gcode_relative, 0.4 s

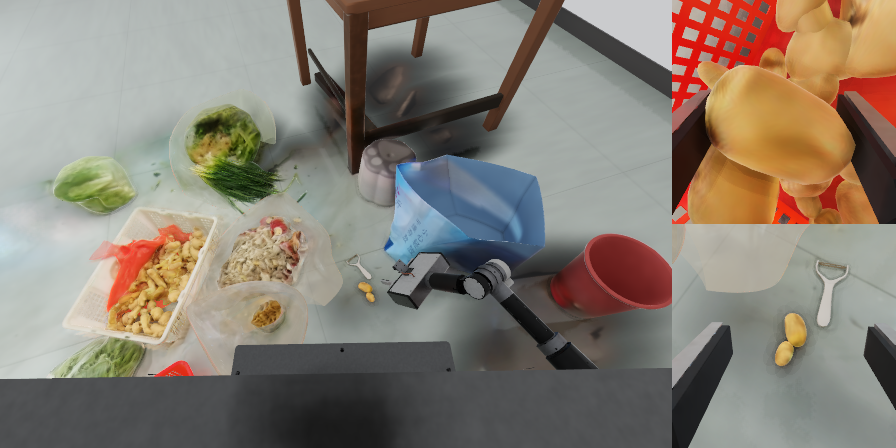R 469 -147 286, 42 45 -79, 74 -67 1, 50. L 138 556 83, 42 21 -89, -41 -83 -38, 42. Base. Camera 145 -3 1097, 53 1 -85, -1 -100 -3

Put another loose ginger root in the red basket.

T1 G91 G1 X0.0 Y0.0 Z0.0 A0.0 B0.0 C0.0 S49.6
T2 G91 G1 X0.7 Y0.9 Z-5.0 A0.1 B-0.3 C0.3 S56.2
